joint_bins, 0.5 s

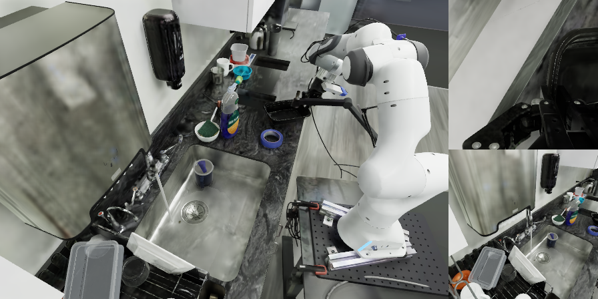R joints -74 45 -13 -86 33 112 -36, 150 -640 45, 34 24 -91, 85 34 41, 13. Camera 422 471 867, 9 -68 -73, -99 -14 0

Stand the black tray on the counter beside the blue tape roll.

129 128 127 128 127 128 128 129
